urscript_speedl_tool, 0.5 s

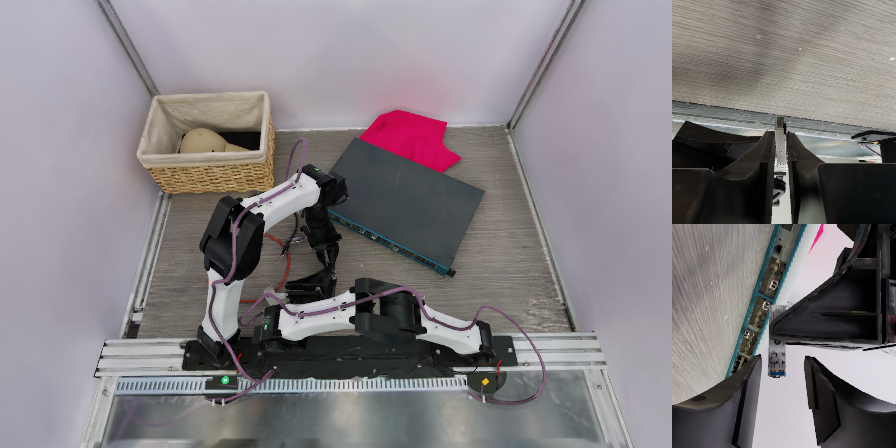R -43 863 344, 19 33 93, -22 -90 36, 34. L -43 877 382, 8 94 -34, 94 4 34, 8. Camera 951, -2 87 50, 100 3 0

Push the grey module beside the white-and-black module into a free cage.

speedl(in_tool([0.001, -0.001, -0.001, 0.00, -0.01, 0.00]), a=5) # right
rq_move(155) # right
speedl(in_tool([0.001, 0.001, -0.001, 0.00, 0.00, 0.02]), a=5) # left
rq_move(255) # left
